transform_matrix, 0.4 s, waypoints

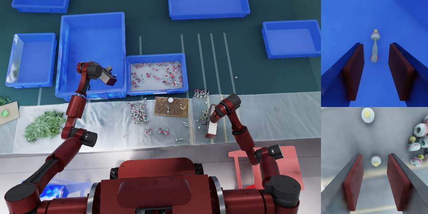R 371 -297 26, 0 -1 -100, 97 -25 0, 26. L 704 241 36, 30 -31 -90, -70 -71 1, 26. Camera 53 -10 1284, 34 -2 -94, -5 -100 1
right matrix: 0.247 0.969 0.002 0.371 0.969 -0.247 -0.006 -0.297 -0.005 0.004 -1.000 0.026; gripper: 0.026
left matrix: 0.645 -0.702 0.302 0.704 -0.631 -0.712 -0.306 0.241 0.431 0.007 -0.903 0.036; gripper: 0.026

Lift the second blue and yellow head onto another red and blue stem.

right matrix: 0.244 0.970 0.001 0.371 0.970 -0.244 -0.007 -0.295 -0.007 0.003 -1.000 0.014; gripper: 0.024
left matrix: 0.637 -0.705 0.311 0.683 -0.634 -0.709 -0.308 0.222 0.438 -0.001 -0.899 0.126; gripper: 0.025
